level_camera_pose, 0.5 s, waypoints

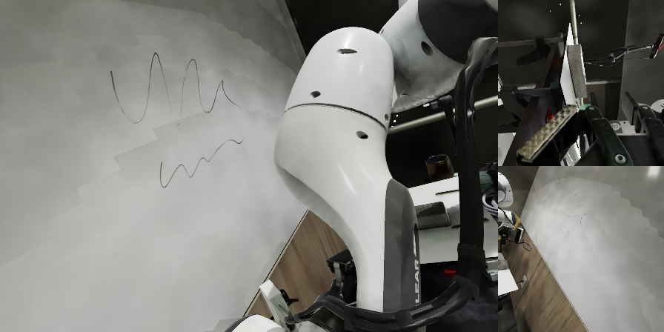R 83 315 387, 72 1 69, 5 -100 -4, 34. Camera 428, -9 18 98, 90 43 0
R521579347572501569505400496034

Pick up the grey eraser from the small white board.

R525564351579530553551420468088
